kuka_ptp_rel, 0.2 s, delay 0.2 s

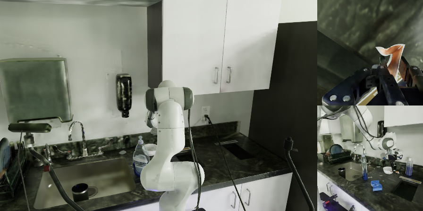R joints -18 20 -4 -115 -4 141 38, 580 -253 79, 7 -11 -99, 85 53 0, 25. Camera -717 366 818, 88 -38 -29, -39 -92 0

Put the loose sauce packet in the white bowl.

PTP_REL {A1 0.06, A2 0.05, A3 -0.03, A4 -0.05, A5 0.00, A6 0.07, A7 0.01}
GRIP(0.0)
